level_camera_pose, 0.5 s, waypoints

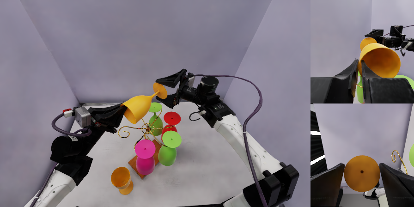R 17 370 435, -87 -1 50, -1 100 0, 78. L -115 366 337, 61 -51 61, 71 0 -70, 5. Camera 831, 0 72 69, 100 0 0
R504593359413499550499600500078 L471591334561449561571500430005

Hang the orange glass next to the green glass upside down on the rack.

R504592359413499550499600500062 L471591334560449561571500430000
